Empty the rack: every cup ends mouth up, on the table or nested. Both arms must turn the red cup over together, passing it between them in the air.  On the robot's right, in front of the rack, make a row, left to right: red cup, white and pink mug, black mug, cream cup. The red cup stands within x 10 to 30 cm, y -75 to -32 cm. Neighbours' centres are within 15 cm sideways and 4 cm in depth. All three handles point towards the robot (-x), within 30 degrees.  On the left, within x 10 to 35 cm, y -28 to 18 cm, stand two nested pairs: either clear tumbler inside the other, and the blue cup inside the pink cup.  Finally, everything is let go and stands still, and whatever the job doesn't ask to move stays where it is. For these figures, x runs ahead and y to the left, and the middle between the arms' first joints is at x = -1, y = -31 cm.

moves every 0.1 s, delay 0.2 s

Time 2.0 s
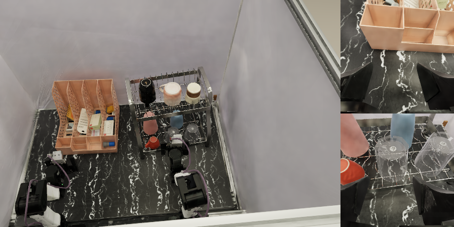C555 R505827430496519598600500504089 L360841411492529595599494510089

R500497501
R499497501
R499497501
R499498500
R500498500
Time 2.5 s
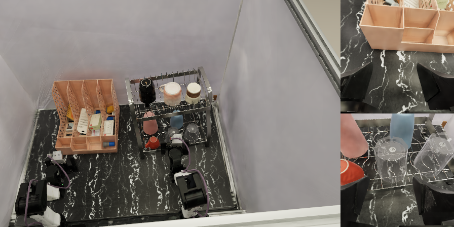C555 R506827430496519598600499504089 L360841411492529595599494510089

hold
hold
hold
R499503505
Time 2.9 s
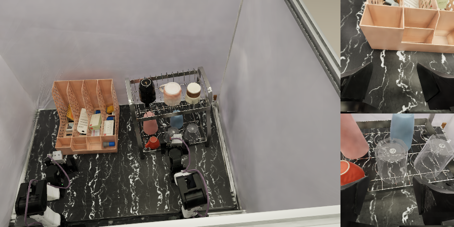C555 R505826430496518598600500504089 L360841411492529595599494510089

R498507510
R498508519500499501500
R498508524
R499503528
R499500527
R501500522
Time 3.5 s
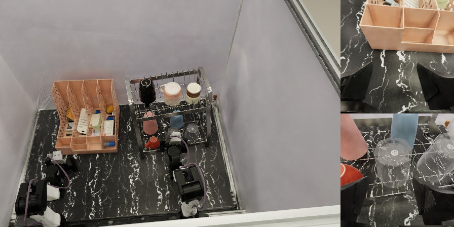C555 R504830435496519598600499504089 L360841411492529595599494510089

R502501517
R501502514
R502502513
R502502512
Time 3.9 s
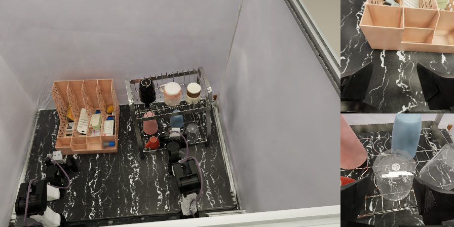C555 R503830442496518598600500505089 L360841411492529595599494510089

R503502511
R503503510
R503503510
R503504509
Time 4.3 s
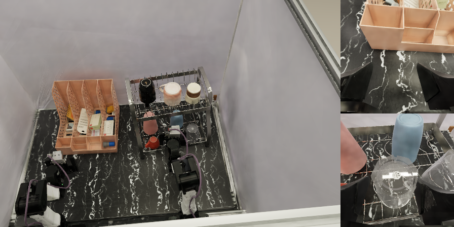C555 R503830446495517598600500505089 L360841411492529595599494510089

R503503506
R504502503
R504501501
R504501501
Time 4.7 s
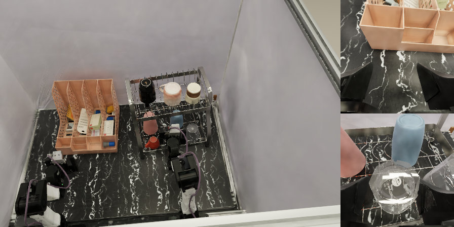C555 R503831448495517598600500505089 L360841411492529595599494510089

R504501501
R503501501
hold
hold
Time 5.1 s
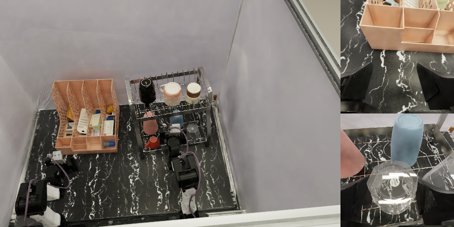C555 R504831448495517598600501505089 L360841411492529595599494510089

hold
hold
hold
R500502500499500499460 L500500500500500500460
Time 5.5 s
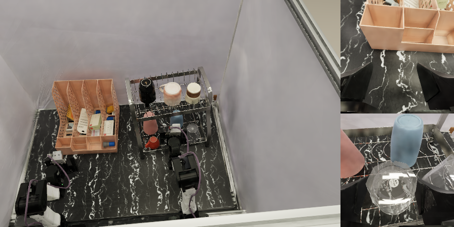C555 R504830448495517598600501505089 L360841411492529595599494510089

R500501500499500499460 L500500500500500500460
R500501500499500500460 L501500500500500500460
R500501499499500500460 L501499500500500500483
R500501499500500500460 L501499500500500500488
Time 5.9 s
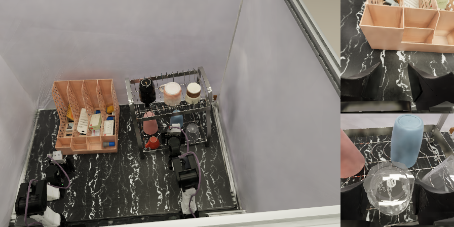C555 R504830448494517598600500506074 L360841411492529595599494510048

R500501499500500500460
R500493499502500500490 L508495498502502499500
R500484499505500500490 L517491496504505498500
R500475498508500501490 L530485493506509496500
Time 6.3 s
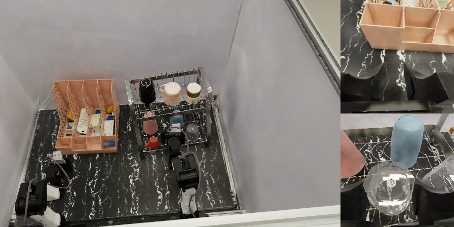C555 R503830448494517598600500506074 L360841411492529595599494510034

R499465497510500502490 L540479492508512495500
R496459494511500504490 L545474493510513493500
R494454492512500506490 L547473493511514492500
R491459486509500510490 L547475492510514492500
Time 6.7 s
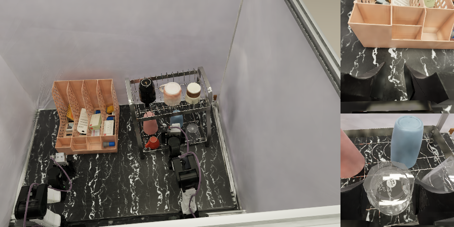C555 R503829449494516599600500506074 L367839408499527596600492503034

R489467481505500513490 L547474491510515492500
R484476473499500517490 L548471491511515492500
R480480469496500520490 L547469491511515491500
R479485465492500523490 L547470491510515491500
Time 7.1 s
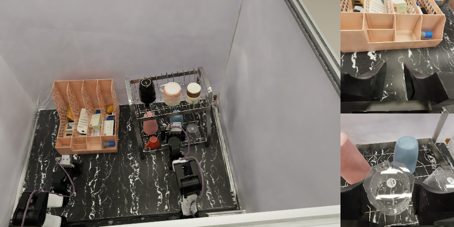C555 R502819447493509599600506506074 L380834405513520597599487489034

R480491464489500525490 L546471490510514491500
R481497463486501526490 L545472488510514491500
R481501463484501526490 L545472487509514491500
R480503465482500526490 L542471486509514491500
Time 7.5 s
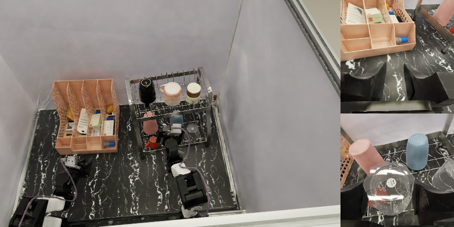C555 R495812438489513599597524507074 L394827403529511595595482473034

R480503467481500525490 L542469485510514491500
R480500471481499524490 L541468484511513490500
R476494474482498524490 L541469484510513490500
R474487477484497524490 L540468484510513490500
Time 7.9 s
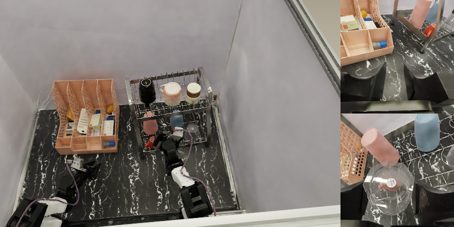C555 R490813429485527595590544501074 L408821398543503590588478458034

R473484477484497524490 L539468485509512491500
R472486477485498524490 L540467485509512491500
R472487477485498523490 L541465487510512491500
R471488477485498523490 L541461488510511490500
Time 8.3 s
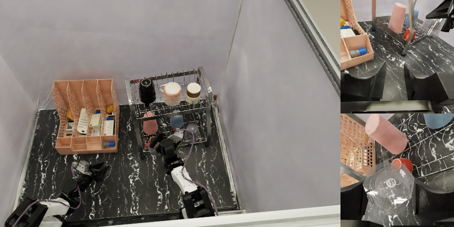C555 R485812423478539589580560493074 L420816392556495583580476445034

R471487478485499522490 L541461489510511489500
R468485478485499524490 L540462487509511489500
R466484477485499525490 L540463487509510489500
R464484477483499526490 L535466489508508490500
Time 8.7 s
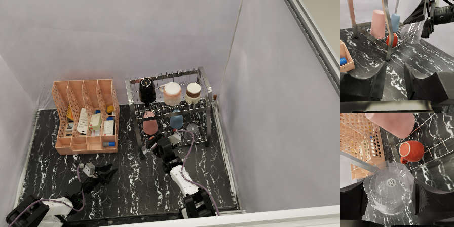C555 R478812417469549582569571483074 L432810387566487574571476433034

R464484478483500525490 L530469491507507491500
R472484484487500520490 L519475496505504493500
R474487486488500518490 L513479500504502494500
R477490488488500516490 L511482502503501495500
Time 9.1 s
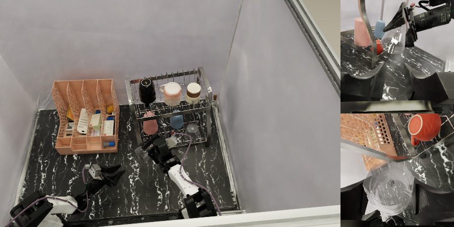C555 R469810411459554573554579471074 L442804383571480567563476426034

R476491489488500516490 L512484502503502495500
R478490490490500514490 L511485501503502495500
R481490492492500512490 L510487501503502496500
R483490493494500511490 L509487501503501496500
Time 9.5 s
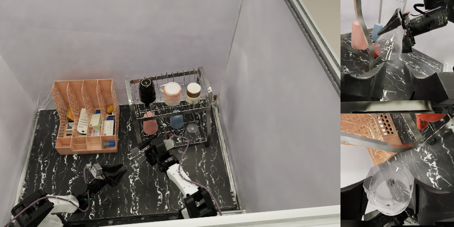C555 R464809408453557567544581462074 L444802383572478566562475425034

R483489494494499510490 L509485502503501496500
R484490493494499510490 L509486502503501496500
R484489493495499510490 L509487502503501496500
R485490494496499509490 L508488502503501496500
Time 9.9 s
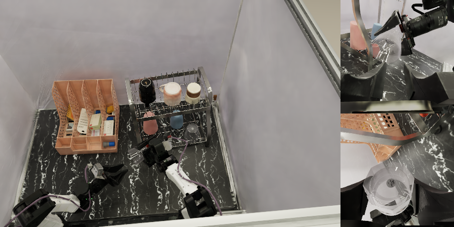C555 R460809407449558563538581456074 L445802384572477566561475425034

R487490495497499507490 L508488502503501496500
R490491497498500506490 L506486501503501496500
R492491498500500505490 L506485501503501496500
R493490499500500504490 L506486501503501496500
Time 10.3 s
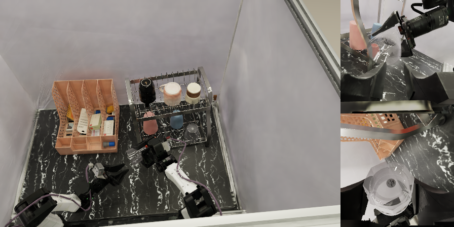C555 R458809405446558560534581452074 L446803384572478566561475425034

R493491499501499504490 L506486501503501496500
R493491499501499504490 L505488500502501497500
R493492499501499503490 L503493500
R495492500501500503490 L501498499
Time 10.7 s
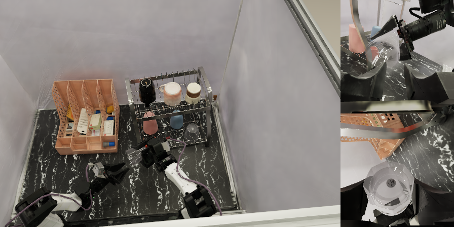C555 R458808405445558560533581451074 L447800384572475565560475424034

R497493501
R499495502
R500497501
R500498501
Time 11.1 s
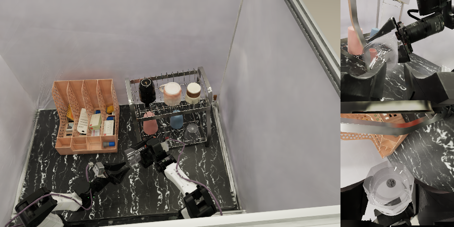C555 R456807405444557560531581451074 L448799384572474565560475424034

hold
hold
hold
hold
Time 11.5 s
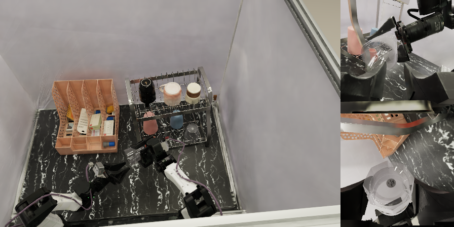C555 R456807405444556560530582452074 L448799384572474565560475424034

L505501504
L511502508500501500500
L516502511
L518506511
L515506509
L512503507
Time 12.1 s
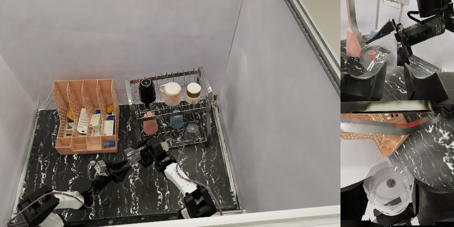C555 R456806405443556560530582452074 L451799386572473564559475424034

L507502505
L507503505
L507504505
L509504506
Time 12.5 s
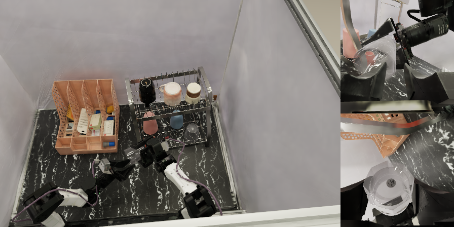C555 R456806405443556560530582452074 L454799388572474564559475423034

L509504507
L507503505
L504504504
L502504502
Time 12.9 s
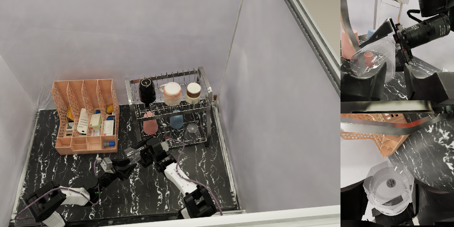C555 R456806405443556560530582452074 L456799389572474564559475423034

L502504502
L502504502
L502504502
L501504501
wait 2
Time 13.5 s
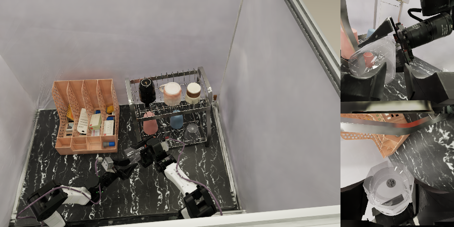C555 R456806405443556560530582452074 L457800390572474564559474423034

L500498500
hold
hold
L500501500500500500465
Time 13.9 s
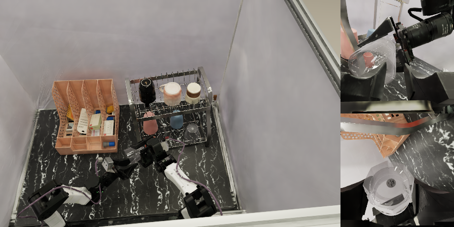C555 R456806405443556560530582452074 L457800390572474564559474423034

L500500500500500500465
L500501500500500500477
L500500500500500500494
L500500500500500500494
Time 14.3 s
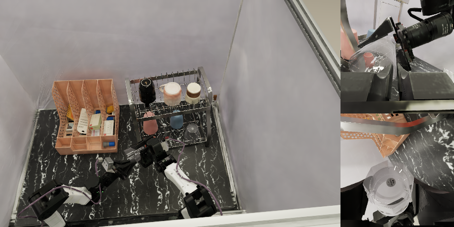C555 R456806405443556560531582452074 L457800390572473564559475423006

L500500500500500500494
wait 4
R500500500500500500515
R500500500500500500515
R501500500500500500515
hold
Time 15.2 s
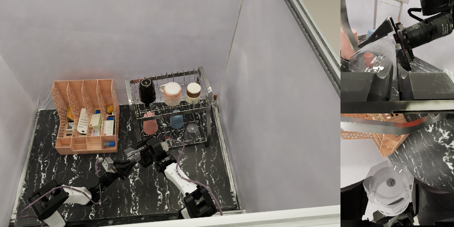C555 R456806405443556560530582452080 L457800390572474564559475423006

R506499494 L497498498
R511495489 L494498496
R523491487501501495500 L486500496498500503494
R532489487503501492500 L477503496496499506494
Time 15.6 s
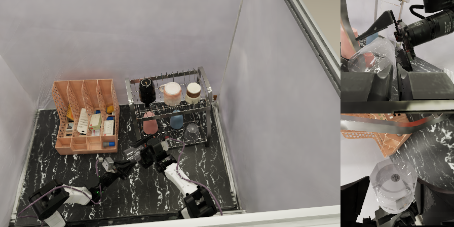C555 R456805405443555561530583453088 L457800390572474564559475423006

R540498498506503486500 L466511498492498512494
R544510509507504480500 L459519501488497517494
R544522516507505474500 L457526501485498521494
R544527520508505471500 L458533499482499523494
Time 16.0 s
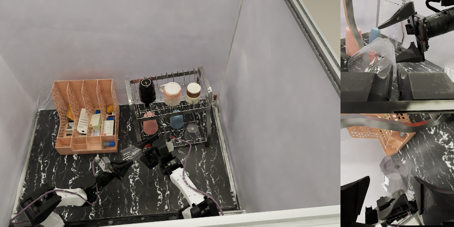C555 R464798402445552566531585458088 L452799390572478566562475425006

R543527521509505470500 L460541495479500525494
R543528522510505470500 L463545494478500527494
R543530522510506469500 L464541493478500527494
R543533523510507468500 L464531494480501526494
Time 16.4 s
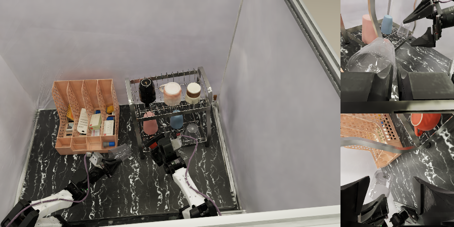C555 R474802407460555573546581465088 L438802392570499571569476432006

R543532524510507467500 L462523493481501525494
R543529526511507467500 L460521492481501525494
R545527527511508467500 L459523489480501525494
R546525527511508467500 L457524486479501525494
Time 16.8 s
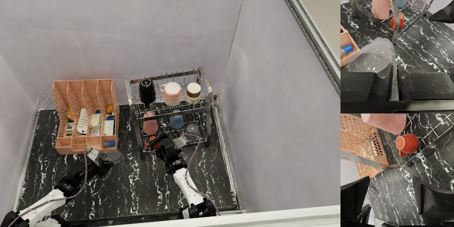C555 R484808413477554581564571470088 L428809392565528571576480438006

R546523526511508467500 L455524484479502524494
R546521525511509467500 L455524483479502524494
R546520523511509468500 L455524484478503524494
R546518523511509468500 L455524483477503523494
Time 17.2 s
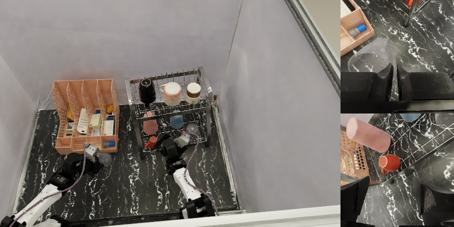C555 R495815419495549587579555474088 L415812392554553566582487444006

R547516524511509468500 L452522483477503523494
R546514525511509468500 L451520482477502523494
R547512525511509468500 L449518481477502524494
R546509523511509469500 L449516481478502524494
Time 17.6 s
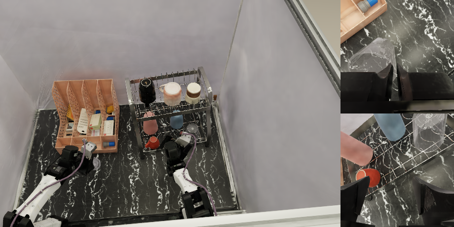C555 R506821425512539591590535473088 L403817391539574554584494447006

R536503517509507476500 L460513482482502518495
R532500514508506480500 L465514482484502515494
R528498512507505483500 L470515482486502513494
R528502511505506484500 L472515484487502512495
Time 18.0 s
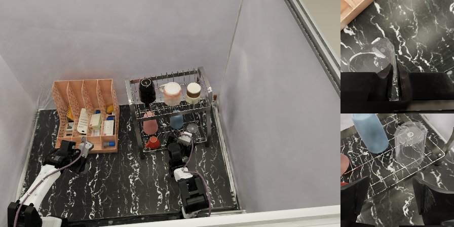C555 R516825431525527593595514471088 L391821389524588540585501448006

R525507507502505486500 L476513486489501510495
R518506505500504490500 L483512488492501507494
R514505503500503493500 L488511490494501505494
R511506502498503495500 L491511491495501503494
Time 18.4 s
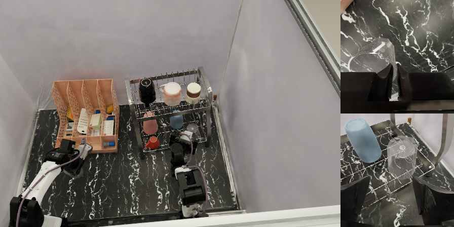C555 R522824435530517594595505469088 L384825387515594532585504447006

R510509502497503495500 L492514491495501502494
R509511502497503496500 L493516490495501502494
R509510503497502496500 L493518490495500502494
R509510503497503497500 L494519489495500502494
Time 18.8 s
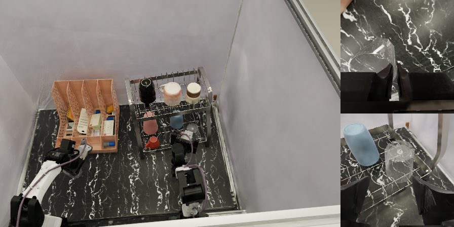C555 R523824436531514594595503468088 L383826388513594531584506446006

R509508502497503497500 L494516490495500502494
R507507502497502497500 L494513490495500501494
R506506502497502497500 L495510490495500501494
R506506502497502497500 L495510489495500501494
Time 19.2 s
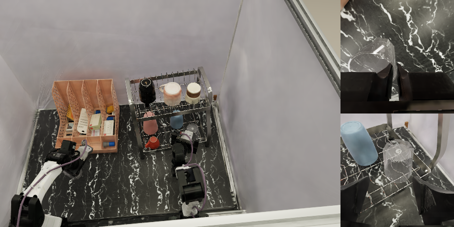C555 R524824436532515594595502468088 L383829387513594531584506446006

R506506502497502497500 L495510489495500501494
R506505502498502498500 L495510488495500501494
R505503502 L495508489495501501494
R503500501 L496505492497501501494
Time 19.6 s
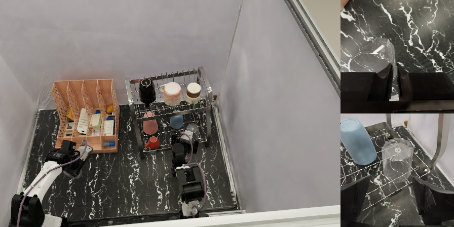C555 R525826436532516593594501467088 L383830387513594530584506447006

L498502495
L500501495
L500501496
L500500497
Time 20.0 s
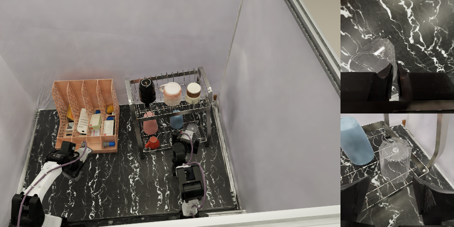C555 R526826436534516593594499466088 L382831386512595528584505446006

L500500498
hold
hold
hold
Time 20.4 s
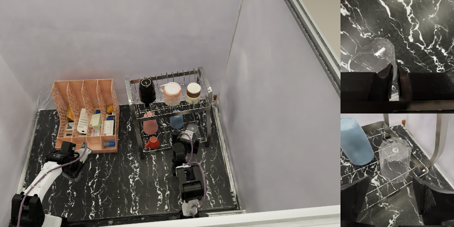C555 R526826436534516593594499466088 L381831385512596527584505446006

hold
R503503504500501500500 L501502501501499500494
R506507508501503500500 L501504501
R509508516501503500500 L501507502501498500494
R512508522501503500500 L501508505503497500494
R513503525 L501508507504497500494
R511500526 L501508508504497500494
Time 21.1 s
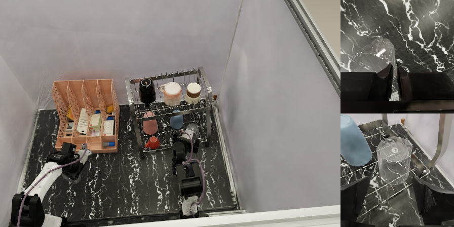C555 R527829439536517592593499464088 L381833383511596525584504446006

R507500520 L501505509504497499494
R504502517 L502504510504497499494
R502503514500497499500 L502504510504497499494
R501502514500497499500 L502505508503497499494
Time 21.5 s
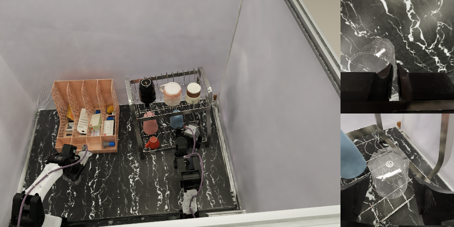C555 R532829446539516591592500460088 L381836383511596525584505446006

R501503512500497499500 L501505508503497500494
R501502511 L501504507502497500494
R501503510 L501504508502497500494
R501503510 L501504507502497500494
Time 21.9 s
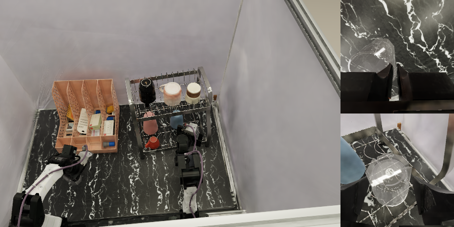C555 R533830450539515591592499461088 L381837384511596526584505446006

R500503509 L501504507502498499494
R499502506 L501504506502498499494
R499501504 L501502507502498499494
R498502503 L502501507
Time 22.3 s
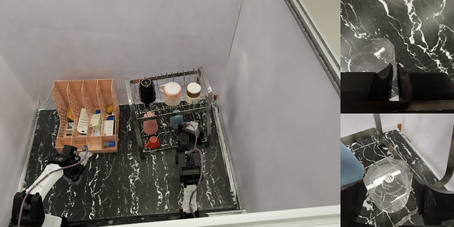C555 R534830452539515591592499461088 L381838384511596527584505447006

R498502502 L503501507
R498502502 L503501507
R498502502 L502501506
R498502502 L501501505
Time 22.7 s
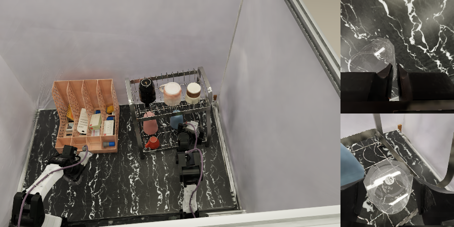C555 R534830453538515591592499461088 L381838384511596527584505447006

R499501501 L501500505
L501500505
L501500504
L501500504
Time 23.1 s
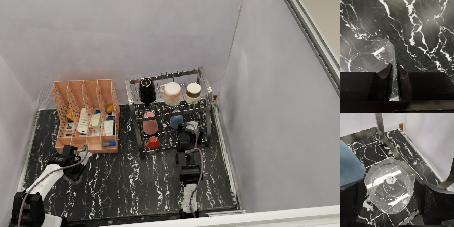C555 R534831453537516592593499463088 L381838384511596527585505448006

L501500504
L501500504
L501500504
L501500504
L501500504
L501500504
L501500504
R500500500500500500460 L501500504501500500528
R500500500500500500460 L501500504501500500528
R500500500500500500460 L501499503501500500525
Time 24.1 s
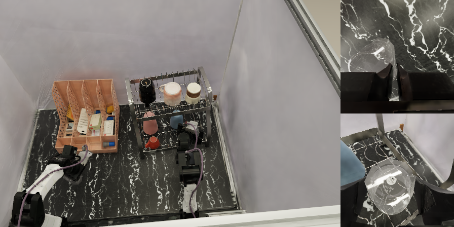C555 R534831453537515592593499463083 L381838385511595528585505448007

R500500500500500500460 L500496497
R500500500500500500460 L499495495
R500500500500500500460 L499495494
R499490501504500499490 L499482492
